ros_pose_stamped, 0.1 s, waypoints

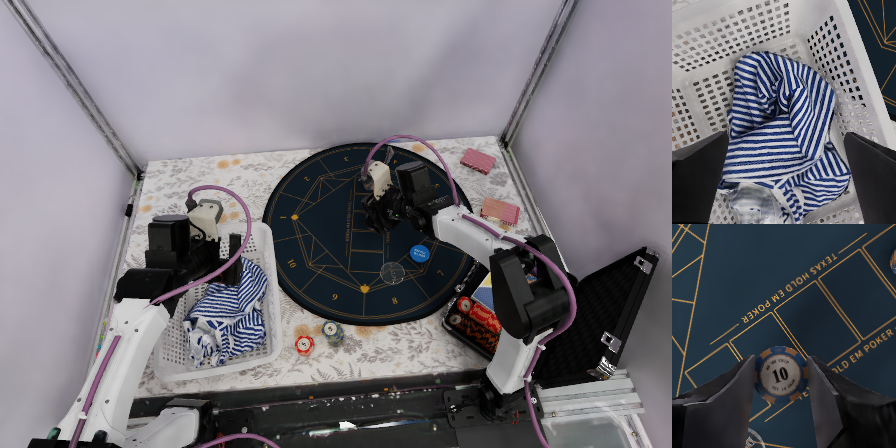R 438 -104 108, 54 57 -62, 71 -70 -2, 40. L 306 245 185, 67 -22 -71, -28 -96 3, 88. Camera -101 15 930, 54 -3 -84, -9 -100 -2
right_pose: {position: {x: 0.4382, y: -0.1036, z: 0.1080}, orientation: {x: -0.831, y: -0.342, z: -0.400, w: 0.180}}
right_gripper: {position: 0.0396}
left_pose: {position: {x: 0.3056, y: 0.2448, z: 0.1851}, orientation: {x: 0.917, y: -0.124, z: 0.374, w: 0.069}}
left_gripper: {position: 0.0880}

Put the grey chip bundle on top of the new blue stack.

right_pose: {position: {x: 0.5368, y: -0.1226, z: 0.1280}, orientation: {x: -0.860, y: -0.228, z: -0.440, w: 0.124}}
right_gripper: {position: 0.0258}
left_pose: {position: {x: 0.3057, y: 0.2448, z: 0.1854}, orientation: {x: 0.916, y: -0.124, z: 0.374, w: 0.069}}
